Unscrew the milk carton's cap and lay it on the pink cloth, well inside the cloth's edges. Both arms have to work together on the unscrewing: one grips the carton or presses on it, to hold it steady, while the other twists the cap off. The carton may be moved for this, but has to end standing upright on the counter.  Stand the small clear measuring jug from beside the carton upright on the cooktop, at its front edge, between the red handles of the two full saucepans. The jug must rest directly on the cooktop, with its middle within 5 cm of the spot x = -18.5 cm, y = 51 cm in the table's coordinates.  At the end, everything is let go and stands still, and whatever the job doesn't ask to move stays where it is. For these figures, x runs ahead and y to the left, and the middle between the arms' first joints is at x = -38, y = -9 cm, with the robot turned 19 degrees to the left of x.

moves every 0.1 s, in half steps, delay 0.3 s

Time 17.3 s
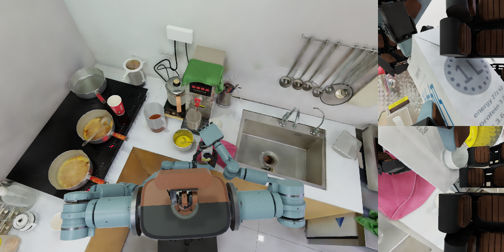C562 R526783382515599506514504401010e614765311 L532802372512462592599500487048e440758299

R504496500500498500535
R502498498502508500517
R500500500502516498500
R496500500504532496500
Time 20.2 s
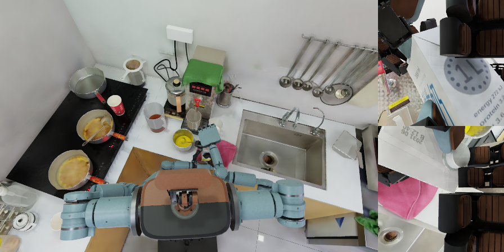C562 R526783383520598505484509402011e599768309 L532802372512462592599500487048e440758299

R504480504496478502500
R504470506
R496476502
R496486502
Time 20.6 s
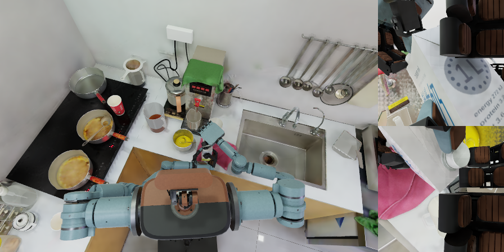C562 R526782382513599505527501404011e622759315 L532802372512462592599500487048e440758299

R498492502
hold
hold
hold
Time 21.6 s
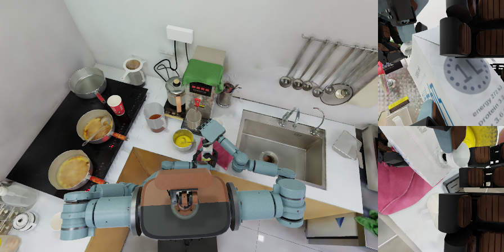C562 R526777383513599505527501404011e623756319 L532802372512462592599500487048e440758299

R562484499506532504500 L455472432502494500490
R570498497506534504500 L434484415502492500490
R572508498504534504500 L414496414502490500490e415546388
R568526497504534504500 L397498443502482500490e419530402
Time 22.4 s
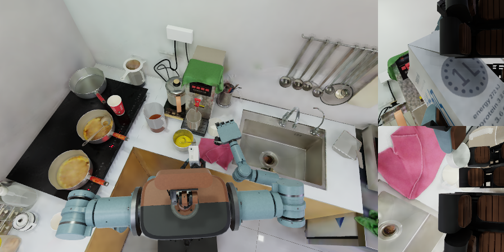C562 R550772383509599507482509402011e624762307 L508797353499463593600500501049e420773266

R508630498500510496500 L381500526502472500490
R502628498500510498500 L386502538500472500490
R502628498500508498500 L389504551500472500490
R502600500502506498500 L397502567502472502490
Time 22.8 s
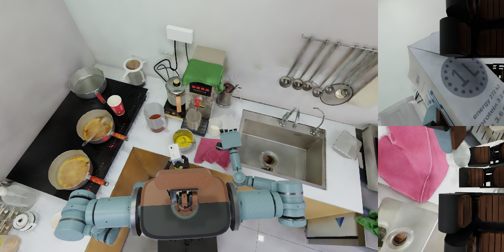C562 R555796383508599508470510405011e623766300 L482796357479463591597500523049e410774255

R500572500 L406506578500472502490
R498550500 L415504590502472500490e524508545
R500538500 L421504596502474500490e529508556
R500526500 L427508591500474500490
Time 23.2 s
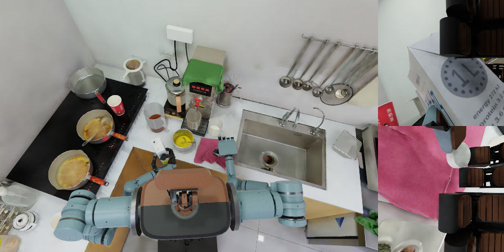C562 R556818383508599508465510407011e615769299 L461797367463464585592501540049e406774254

R500516500 L434510585500474500490
R500506500 L463518550500486500490
L489522517
L500520502
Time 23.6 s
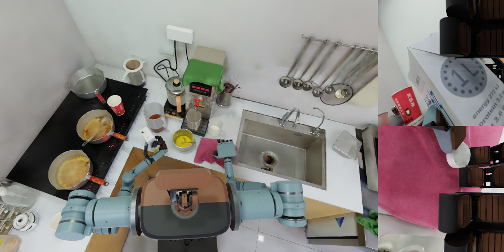C562 R556827383508599508465510407011e611770299 L442800389444463574580501560049e411776265

L502514500
L500508500
hold
hold
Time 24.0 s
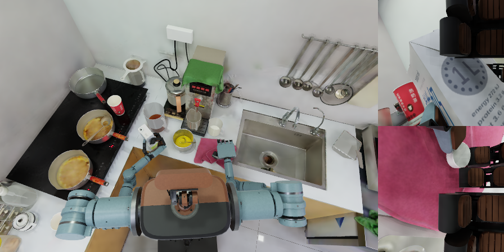C562 R556828383508599508465510407011e610770299 L439803394443462572578501563049e413775270

hold
R500500500500502500509
R500500500500502500509 L498500500
R500500500500500500525 L498500498500500500514
R500498500500500500522 L498500498500500500508
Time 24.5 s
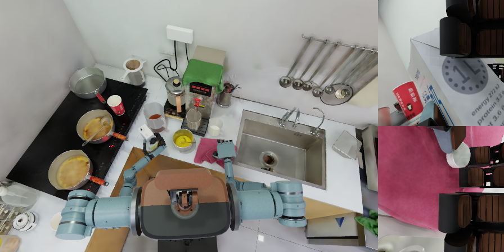C562 R556828383508599508464511407013e610770299 L439803394442462572578501563048e414775270

R500454500500500500518 L496500498500500500540
R500410500500500500510 L496500496500500500540
R500392500500500502511 L511484479500500500524
R500388500500500502508 L526468461500502500508
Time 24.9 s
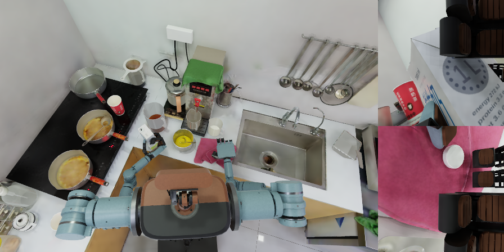C562 R555825383509599508465511407039e611770299 L439803394442462572578500563057e414775270

R495394524498504502519 L534460452
R488402547496508502516 L535458448
R476438579490516502535 L537456444
R471476603486524497529 L537454442
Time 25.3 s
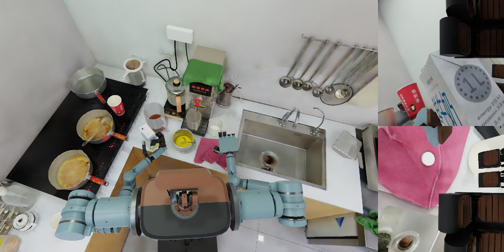C562 R556803384511599508464511407055e616768300 L441799388442463572578501563086e414775264

R469492609486524497536 L526464457
R469496605488522497525 L515478473
R478496575492514498519 L507490486
R486496547494508498510 L502498496
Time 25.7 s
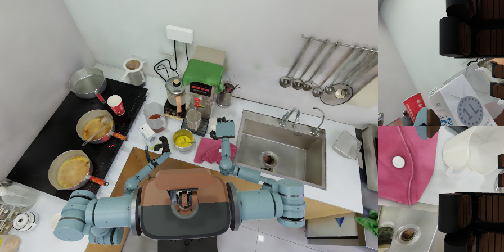C562 R553794399513599499454505412093e606767310 L448791378442462572578501563087e417773254

R495500522
R496496506
hold
hold
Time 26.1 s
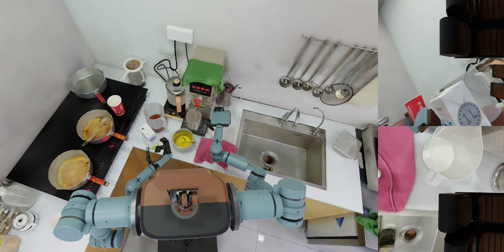C562 R549794416515598490443500418125e589760322 L450788374442463573578501563087e419771250

R500508496500498500500
R500516494502496500500
R500530494502492500500
R502542492500490500500
R506548494
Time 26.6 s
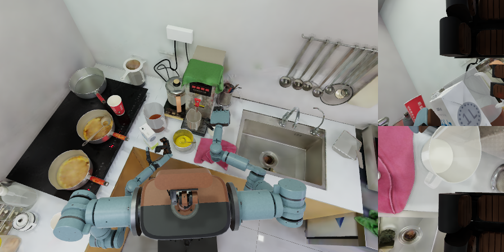C562 R548794416514599491444500417125e589760322 L450788374442463573578501563087e419771250

R504548498
R502542500500500498492
R502536502500500498492
R502524502500500498491
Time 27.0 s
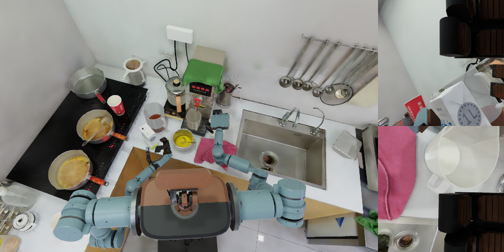C562 R548803415514599492448500415125e591761320 L450788374442463572578501563087e419771250

R502514502
R500506502500500500460
R502502500500500500460
R500500500500500500460
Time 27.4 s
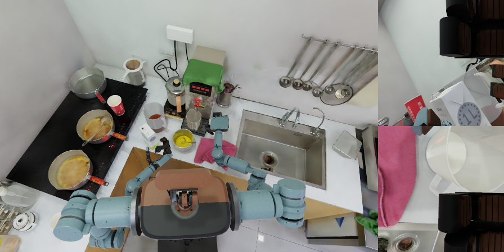C562 R549810415515599492448501415114e590762320 L450788374442463572578501563087e419771250

R500500500500500500460
R500500500500500500460
hold
R500494500
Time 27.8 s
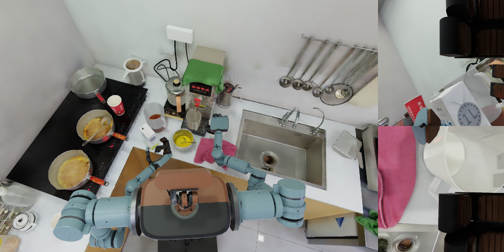C562 R549810415515599492448501415086e589762320 L450788374442463572578501563087e419771250

R500490500
R498482500
R500474500
R500478500
R500486500
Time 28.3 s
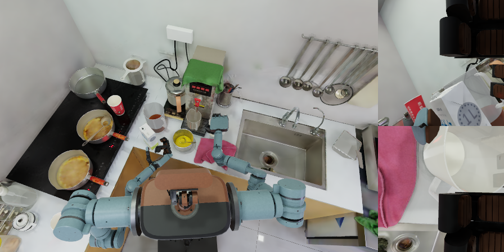C562 R548809415515599492448501414086e590762320 L450788374442463572578501563087e419771250

R500494500
hold
hold
hold
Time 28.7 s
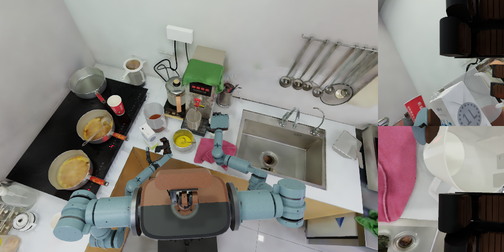C562 R548805415515599492448501414086e591762320 L450788374442463572578501563087e419771250

R501490486 L504498496492500494500
R499478474 L510494491487502489500
R489476439 L521486483471504481510
R478478409 L529482475455506472510
R467492392 L529474473453506470513
R461502388 L531474475452508468509
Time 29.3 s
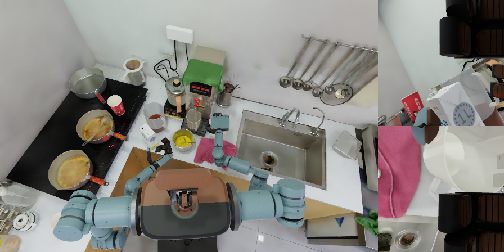C562 R548802412515599492448501414086e592762319 L452788373441469575579501562087e421771250

R458506386498496502490 L531474475452508468511
R460506386 L531472477452506468509e516502581
R463510398 L533474478452508466512e502504586
R466516410 L533472478454510468509
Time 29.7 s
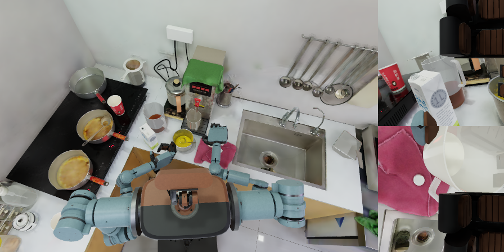C562 R543799391515599492448501415086e593768308 L459785366444514582583504556102e434768258

R477522445 L533474478454508468511
R487524473 L533476480456506468508e497492566
R495526488 L523484485469504476507e478504545
R494528492 L510492492483504489500
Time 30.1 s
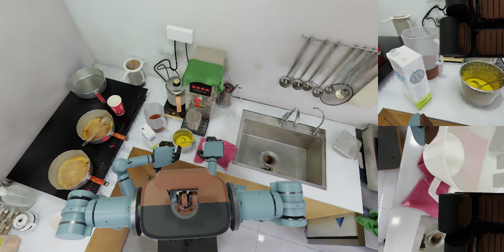C562 R535802368514599492449500414085e589772296 L467780359460562567587504549118e438767277

R496520496 L506496496490502496500
R498512498
R498506500 Le478512501
Le478512501
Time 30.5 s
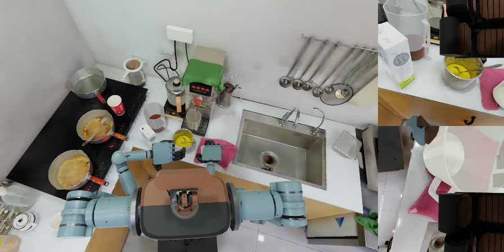C562 R534807365514599492449500414085e587772294 L471777356472580553589501546125e437766286

hold
hold
hold
hold
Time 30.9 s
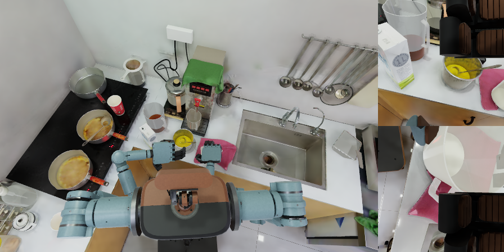C562 R533808365514599492449500414085e587772294 L471777356472580553589501546126e435767286

hold
hold
hold
hold
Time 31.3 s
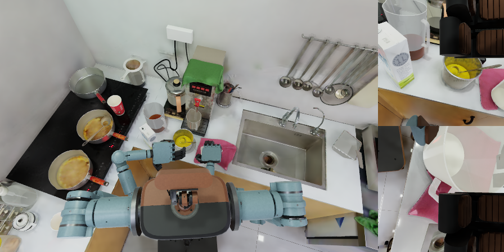C562 R533808365514599492449500414085e587772294 L471777356472581552589501546126e435767286

R500500498
hold
R498500498500500500539
R498500496500500500539 Le480510501
R500452498500500500538 Le478510501
R504404502500500500509
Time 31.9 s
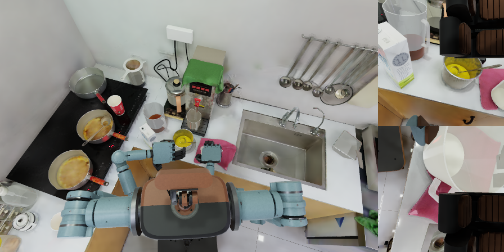C562 R533808365514599492449500414085e587772294 L471777356472581552589501546126e435767286

R538408504502490502500 L516504503498500496500
R574428502502480502500 L534508506494500494500
R606450499500478502500 L572516512488502491500
R616464498500474502500 L601522517487502487500e516488505
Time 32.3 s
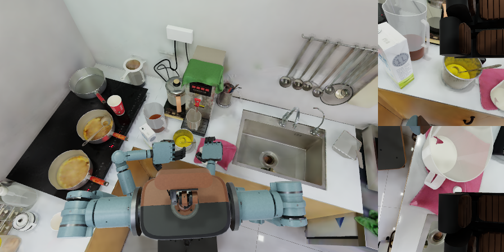C562 R535796365515598492451501413118e590772294 L472777356473581552589500546126e433768286

R622472498500474498500 L615524518483502485500e513486511
R624472498500474498500 L619530518483502485500
R620472498500474498500 L621526518483502485500
R618472498500476496500 L619528516481502485500e514474539
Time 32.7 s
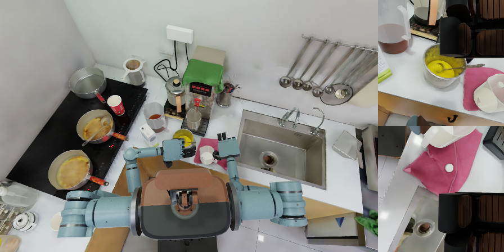C562 R555785365515599495468500405119e619768293 L489781360479587545589498546126e438765287

R588480498500484494500 L613530524485500487500e503474552
R560488501500490492500 L601536529488500493500
R526494499 L569526525492500498500
R512498501 L539520520
